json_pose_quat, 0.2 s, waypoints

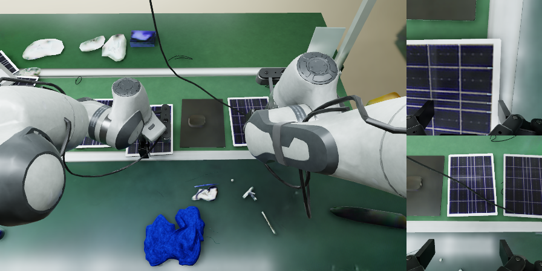R 608 -209 219, 37 -1 -93, 0 -100 1, 88. L 675 180 16, 13 1 -99, -99 -6 -14, 88. Camera 115 -12 877, 57 -1 -82, -1 -100 0
{"right": {"position": [0.608, -0.209, 0.219], "rotation": [0.004, 0.982, -0.001, 0.186], "gripper": 0.088}, "left": {"position": [0.675, 0.180, 0.016], "rotation": [0.049, -0.725, 0.685, -0.047], "gripper": 0.088}}

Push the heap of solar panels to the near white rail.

{"right": {"position": [0.608, -0.208, 0.219], "rotation": [0.004, 0.983, -0.001, 0.186]}, "left": {"position": [0.682, 0.180, 0.015], "rotation": [0.049, -0.722, 0.688, -0.047]}}
